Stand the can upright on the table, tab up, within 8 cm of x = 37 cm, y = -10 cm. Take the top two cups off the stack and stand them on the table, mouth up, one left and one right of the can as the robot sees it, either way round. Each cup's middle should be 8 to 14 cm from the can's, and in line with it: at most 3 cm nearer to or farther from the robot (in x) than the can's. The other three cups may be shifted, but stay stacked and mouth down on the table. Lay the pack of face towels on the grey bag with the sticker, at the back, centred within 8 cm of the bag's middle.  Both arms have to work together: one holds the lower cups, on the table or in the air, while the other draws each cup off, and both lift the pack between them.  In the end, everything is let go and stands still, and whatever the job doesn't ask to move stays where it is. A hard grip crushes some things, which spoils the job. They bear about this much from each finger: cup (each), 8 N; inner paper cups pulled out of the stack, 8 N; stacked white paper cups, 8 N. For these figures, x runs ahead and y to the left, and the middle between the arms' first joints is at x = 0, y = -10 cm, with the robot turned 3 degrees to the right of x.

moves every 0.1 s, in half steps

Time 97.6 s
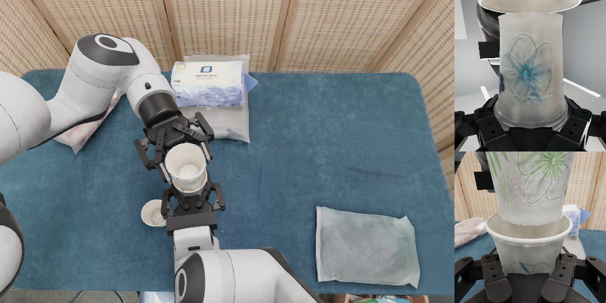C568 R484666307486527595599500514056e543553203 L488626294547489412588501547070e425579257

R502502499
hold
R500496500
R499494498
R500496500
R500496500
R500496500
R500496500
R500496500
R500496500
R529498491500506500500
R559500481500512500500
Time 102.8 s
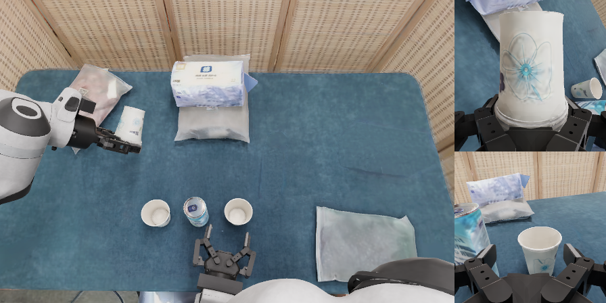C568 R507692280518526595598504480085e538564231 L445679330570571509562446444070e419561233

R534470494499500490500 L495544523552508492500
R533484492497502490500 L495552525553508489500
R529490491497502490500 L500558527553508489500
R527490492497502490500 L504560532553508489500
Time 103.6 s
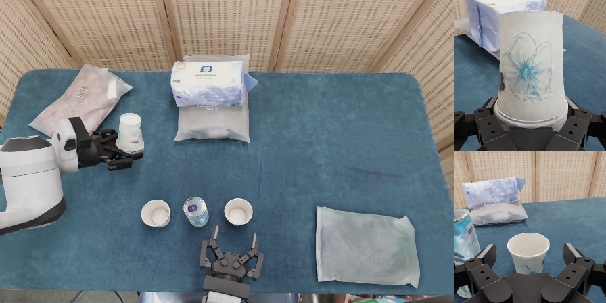C568 R511689279520526595598500480085e539560224 L444692336578549539555475420070e408569240

R499496503 L539552542556508486500
L546550546556508486500
R498504501 L542556541546506487500
R497506499 L535560537537506490500
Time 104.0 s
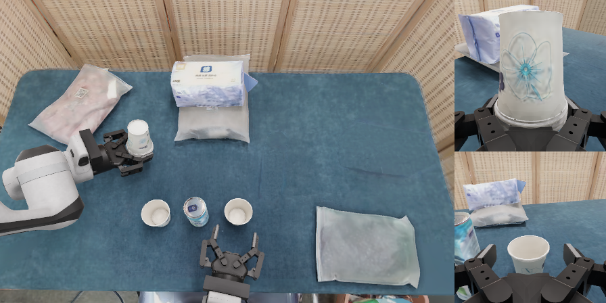C568 R511688279519525595598499480085e539560222 L449698339581535547553491415070e402576246

R497506499 L527556531527504492500
R497506499e494502500 L520544529521502493500
R497506499e494502500 L514536525515502495500
R497504499 L510528520512502498500
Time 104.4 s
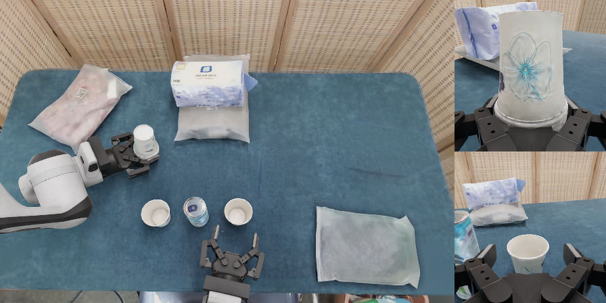C568 R512689279520525595598499480085e539560222 L451706341583529549552497414070e397585252

R496502501 L509524516510502499500
R496502501 L509524514508502499500
R497500503 L508526512508502499500
R497500503 L508528512506502500500
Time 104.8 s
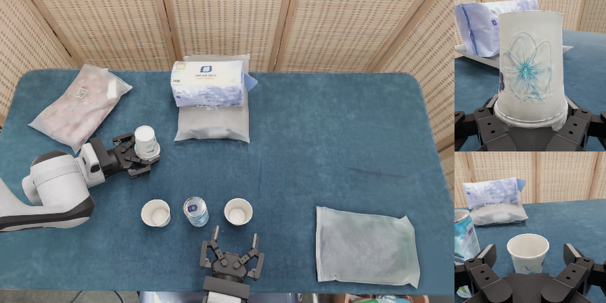C568 R511689279520525595598499480085e538560222 L451708341583528549552497414070e395588253

L507530510506502500500
L507526510506502500500
L508520512506502500500
L510516512507502502500
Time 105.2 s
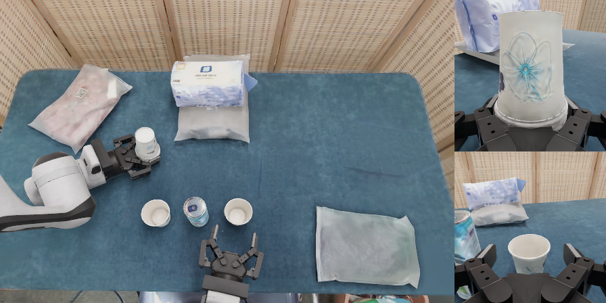C568 R511689279520525595598499480085e538560222 L451711341583527549552497415070e395590254

L510512512507504502500
L510510512507504502500
L509510510507504502500
L511510509506504500500
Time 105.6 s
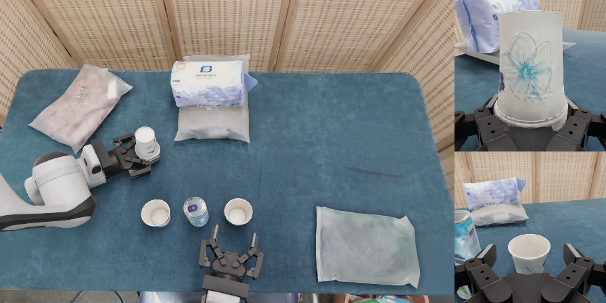C568 R511689279520525595598499480085e538560222 L451711342582527550552498415070e394590254

L512510505
L509506503
L506500500
L502496499
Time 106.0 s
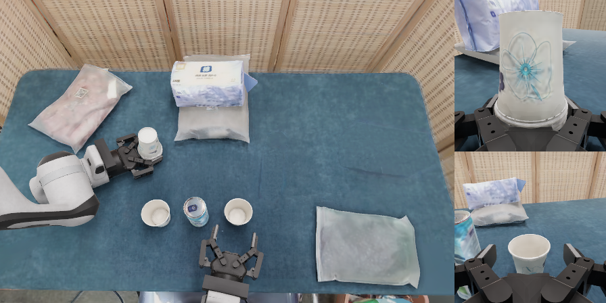C568 R511689279520525595598500480085e538560222 L452713343583526550551500414070e394593256

L499494498
L499494496
L500496494
L500496494
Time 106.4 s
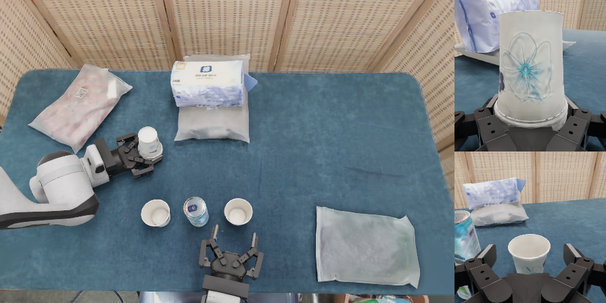C568 R511689279520525595598500480085e538560222 L452713343583526549551500414070e394593256

L498496494
L499496496
L499496496
L497496497
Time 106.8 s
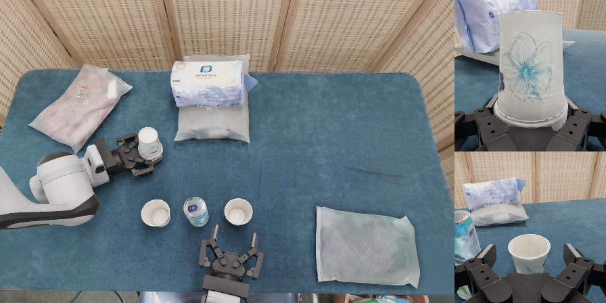C568 R511689279520525595598500480085e538560222 L452713343583526549551500414070e394593256

L497496497498498501515
L497496497498498501515
L497496497498498501513
L499496496
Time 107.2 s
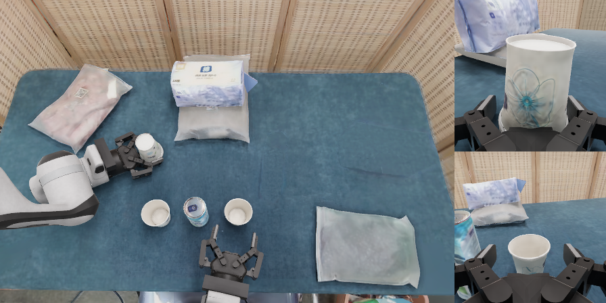C568 R511689279520525595598500480085e538560222 L452712343583526549551500414085e394593256

L499496496
L501498496
hold
hold
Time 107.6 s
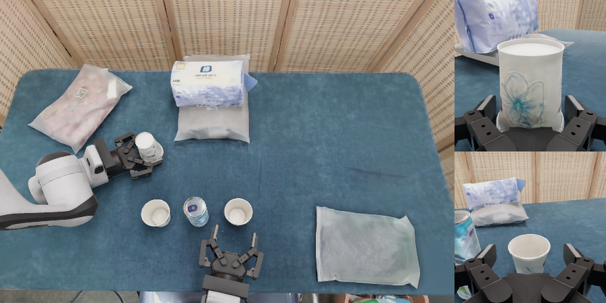C568 R511689279520525595598500480085e538560222 L452712342583526549551500414085e394592255

hold
hold
L499502504
L489500499
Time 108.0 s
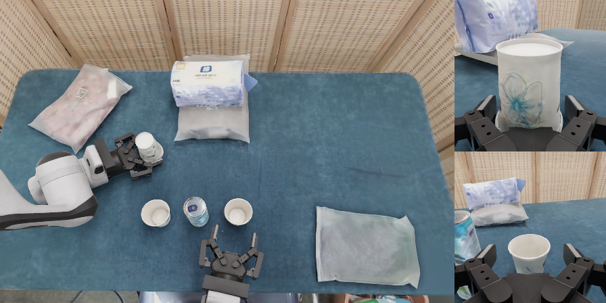C568 R511689279520525595598500480085e538560222 L452712342583526549551500414085e394592255

L479496492
L463490482
L449484472
L439472461
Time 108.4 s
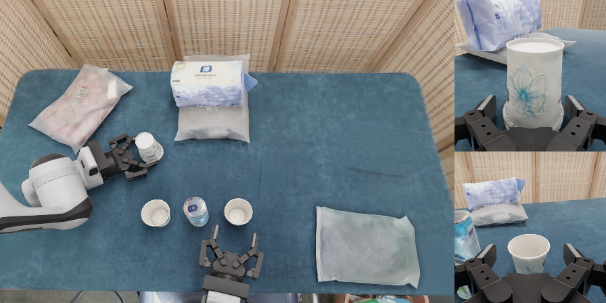C568 R511689279520525595598500480085e538560222 L449711342582527550553500415085e393591254

L433460454
L436438451502506499500
L441420454500506500500
L458404459500506500500
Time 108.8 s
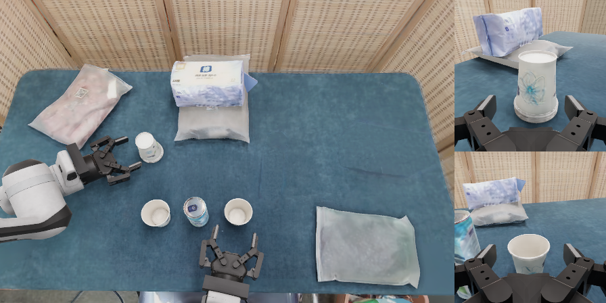C568 R511689279520525595598500480085e538560222 L438705337582526552554500416085e391584247

L470394465500508500500
L486422471500508500500
L497454476500508500500
L502484480500508500500
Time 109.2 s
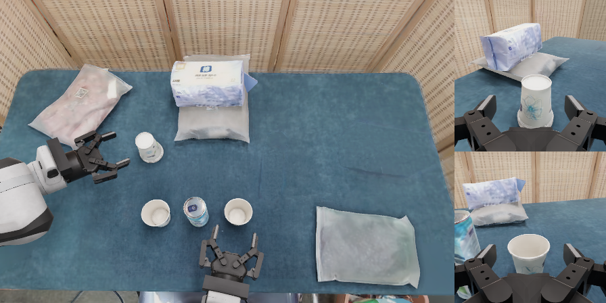C568 R511689279520525595598500480085e538560222 L434691334581526552554500416085e396574240

L506500486499506498500
L503506489499506498500
L502504493499506498500
L501502496
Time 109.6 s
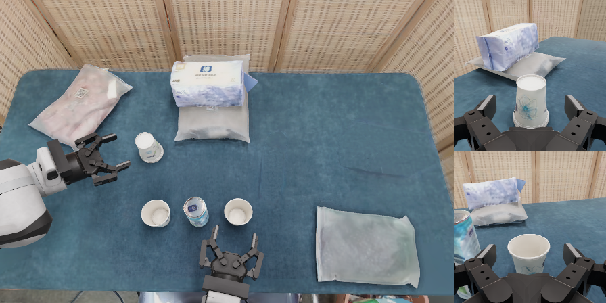C568 R511689279520525595598500480085e538560222 L435691332582527550552500415085e397573239

hold
L499502503
L500504506
L502504508
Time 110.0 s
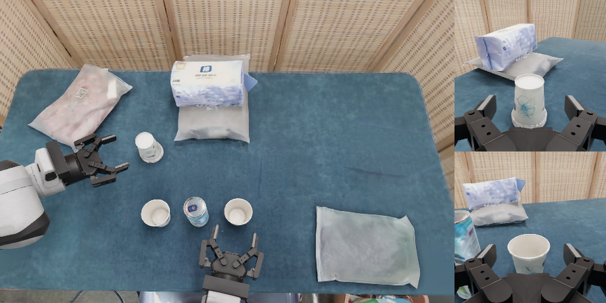C568 R511689279520525595598500480085e538560222 L434691332583526549551499414085e397573239

L502502508
L502502508
L499504504
L499504503
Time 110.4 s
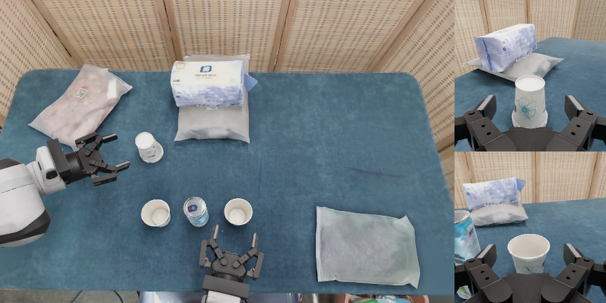C568 R511689279520525595598500480085e538560222 L435691332583526549551499414085e397573240

L498504501
L498504501
hold
hold
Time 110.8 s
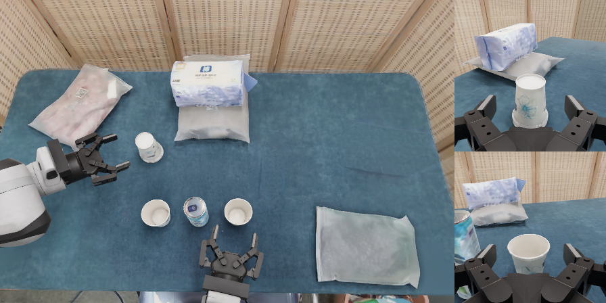C568 R511689279520525595598500480085e538560222 L435691332583526549551499414085e397574240

hold
hold
hold
hold
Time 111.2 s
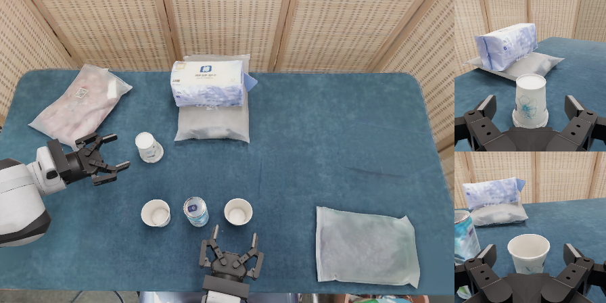C568 R511689279520525595598500480085e538560222 L435692333583526549551499414085e397574240

hold
hold
hold
hold
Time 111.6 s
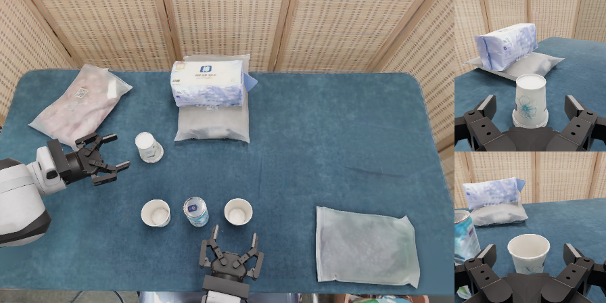C568 R511689279520525595598500480085e538560222 L435692333583526549551499414085e397574240

hold
hold
hold
hold
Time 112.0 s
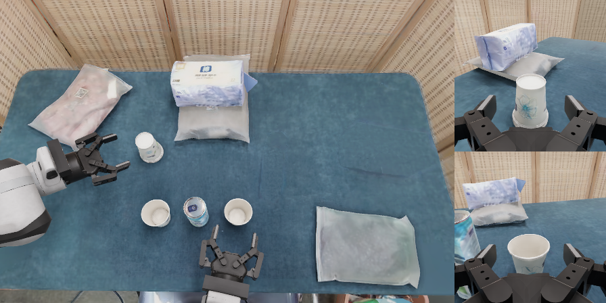C568 R511689279520525595598500480085e538560222 L435692333583526549551499414085e397574240

done
